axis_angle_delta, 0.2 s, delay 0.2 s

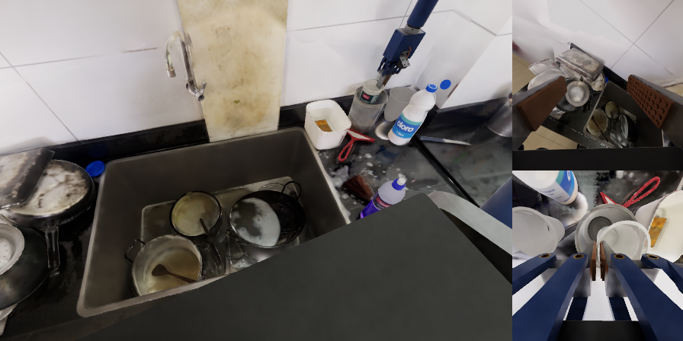R 550 -719 201, 4 5 -100, 6 100 6, 4. L 328 520 484, 80 -2 -60, 27 -88 40, 75. Base. Head -21 55. Camera 17 -23 730, 54 -21 -81, -38 -93 -1

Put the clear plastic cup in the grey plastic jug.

right position: 0.0 0.0 -2.4; gripper: 0.0
left position: 0.0 0.0 0.0
base: 0.0 0.0 0.0
